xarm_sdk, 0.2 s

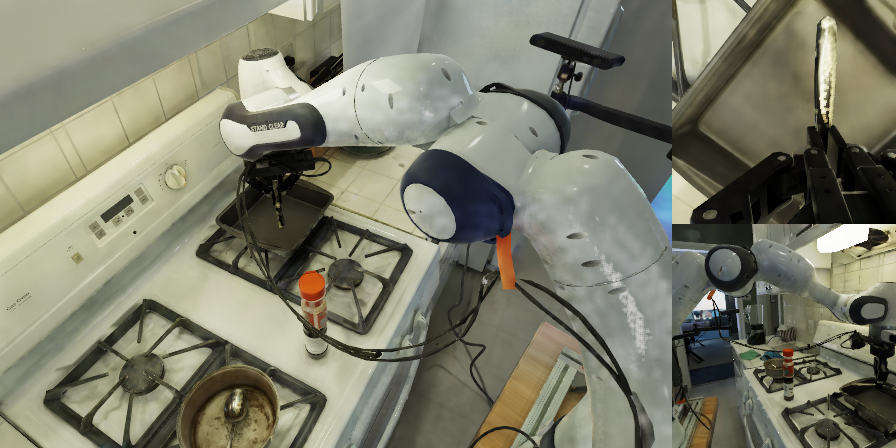R 738 -90 107, 1 0 -100, 59 81 1, 10. Camera 158 390 781, 45 -54 -71, -76 -64 1
arm.set_servo_cartesian([738.4, -90.1, 107.0, 179.7, 0.4, 144.1])
arm.set_gripper_position(101)

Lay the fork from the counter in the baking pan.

arm.set_servo_cartesian([752.0, -92.8, 53.8, 180.3, -0.5, 143.6])
arm.set_gripper_position(4)
